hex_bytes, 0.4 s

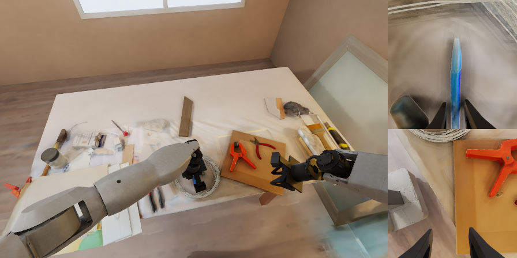R 292 664 278, -46 87 18, 36 0 93, 38. L -6 803 348, 0 100 0, -94 0 -33, 18. Base. Head 0 53. Camera 816, 0 80 60, 100 0 0

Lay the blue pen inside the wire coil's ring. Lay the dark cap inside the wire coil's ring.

8008008008008008008FE80C7FC7EE7FE80080AC4E800800800800800
